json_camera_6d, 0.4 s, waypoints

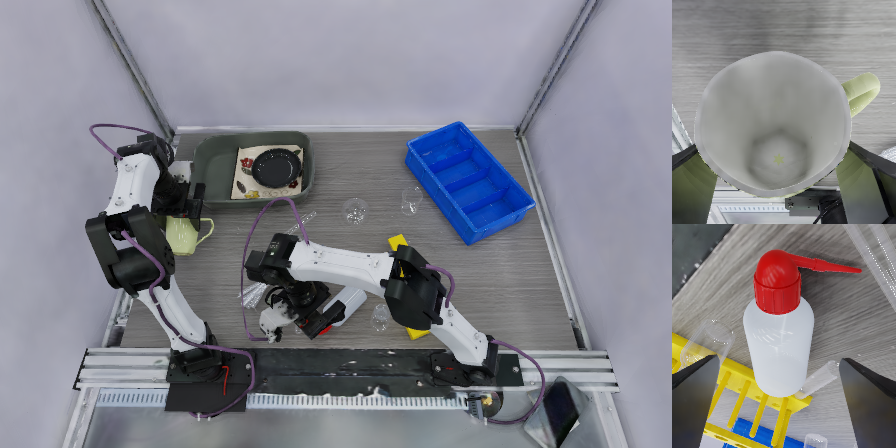R -24 193 898, 20 66 73, -68 -44 59, 86. L -394 2 987, 1 43 90, 100 1 -2, 76. Camera 951, -2 -51 -86
{"right": {"position": [-0.024, 0.193, 0.898], "rotation": [-0.709, 0.607, -0.358, -0.677, -0.443, 0.588], "gripper": 0.086}, "left": {"position": [-0.394, 0.002, 0.987], "rotation": [0.014, -0.903, 0.430, 1.000, 0.008, -0.016], "gripper": 0.076}}

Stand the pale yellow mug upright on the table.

{"right": {"position": [-0.024, 0.193, 0.898], "rotation": [-0.709, 0.606, -0.360, -0.677, -0.444, 0.587], "gripper": 0.086}, "left": {"position": [-0.396, -0.016, 0.994], "rotation": [0.002, -1.000, 0.016, 0.999, 0.001, -0.034], "gripper": 0.036}}
